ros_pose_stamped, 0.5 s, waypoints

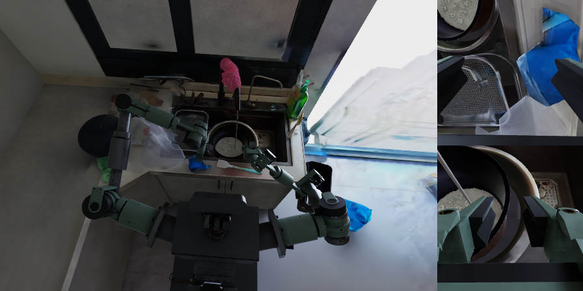R 514 -158 198, 72 1 -69, 3 -100 1, 29. L 394 106 317, 15 3 -99, -96 23 -14, 75. Camera -178 -9 1439, 48 3 -88, 7 -100 1
right_pose: {position: {x: 0.5136, y: -0.1579, z: 0.1978}, orientation: {x: -0.919, y: -0.015, z: -0.393, w: 0.001}}
right_gripper: {position: 0.0287}
left_pose: {position: {x: 0.3935, y: 0.1064, z: 0.3166}, orientation: {x: -0.621, y: 0.780, z: -0.035, w: 0.071}}
left_gripper: {position: 0.0747}

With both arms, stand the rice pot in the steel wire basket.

right_pose: {position: {x: 0.5121, y: -0.1560, z: 0.1985}, orientation: {x: -0.919, y: -0.017, z: -0.393, w: 0.002}}
right_gripper: {position: 0.0299}
left_pose: {position: {x: 0.4777, y: 0.0525, z: 0.2566}, orientation: {x: -0.430, y: 0.903, z: -0.010, w: 0.021}}
left_gripper: {position: 0.0754}
